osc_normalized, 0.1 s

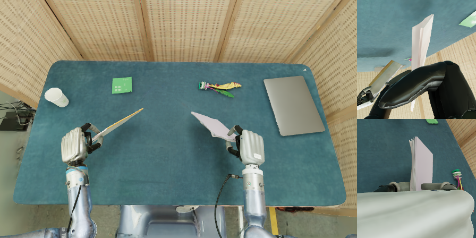R 414 -185 193, 44 64 -63, 90 -27 35, 14, tips -8 98 108, -29 116 142, -33 74 91, -46 79 77, -59 77 63. L 409 267 198, 54 -64 -55, 82 55 17, 10, tips 3 109 97, 25 120 128, 34 86 85, 42 90 61, 55 91 48. Camera 222 -6 854, 36 0 -93, 3 -100 1

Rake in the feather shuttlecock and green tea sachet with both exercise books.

[0.106, 0.009, 0.005, -0.212, -0.010, 0.060, 1.00, 0.000, 0.000, 0.000, 0.000, 0.000, 0.000, 0.000, 0.000, 0.000, 0.000, 0.000, 0.000, 0.000, 0.000, 0.000, 0.116, -0.006, 0.019, 0.206, 0.012, -0.041, 1.00, 0.000, 0.000, 0.000, 0.000, 0.000, 0.000, 0.000, 0.000, 0.000, 0.000, 0.000, 0.000, 0.000, 0.000, 0.000]
